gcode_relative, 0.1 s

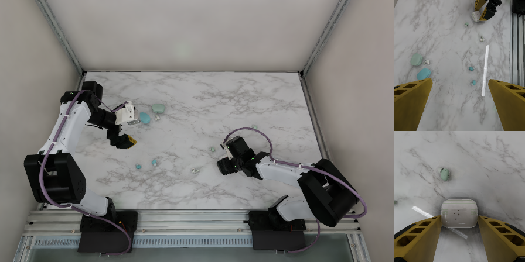R 236 -146 18, 43 23 -87, 48 -88 1, 63. L 284 217 187, 9 -62 -78, -99 -15 1, 94. Camera -164 1 956, 50 -1 -86, -1 -100 1

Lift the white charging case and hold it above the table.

T1 G91 G1 X0.4 Y0.1 Z0.0 A-0.1 B-0.1 C-0.1 S46.1
